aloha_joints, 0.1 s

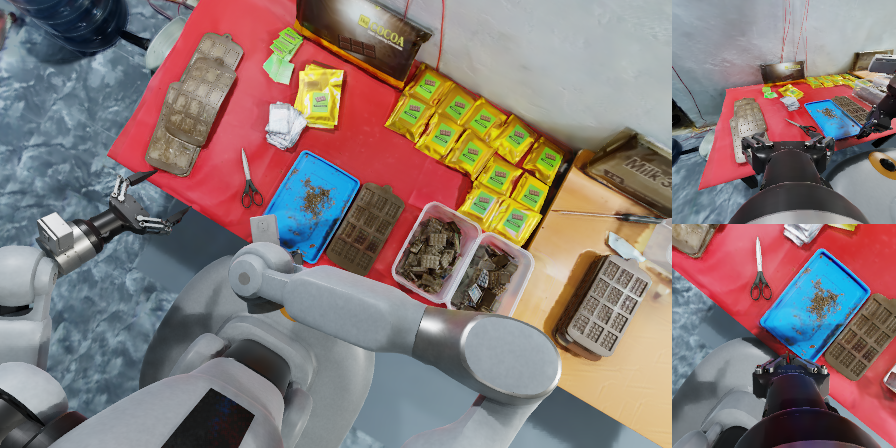R joints 16 80 -82 109 152 -24 69, 279 68 19, 3 3 -100, 62 -78 0, 6. L joints 115 -80 -74 -136 -14 34 46, 296 330 122, 78 -22 -59, -27 -96 0, 102. Camera 355 -19 895, 6 3 -100, 50 -87 0
[2.008, -1.395, -1.293, -2.367, -0.237, 0.593, 0.796, 1.00, 0.283, 1.390, -1.433, 1.902, 2.647, -0.414, 1.202, 0.06]

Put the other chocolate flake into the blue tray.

[2.008, -1.395, -1.293, -2.367, -0.237, 0.593, 0.796, 1.00, 0.311, 1.380, -1.414, 1.927, 2.677, -0.413, 1.221, 0.05]
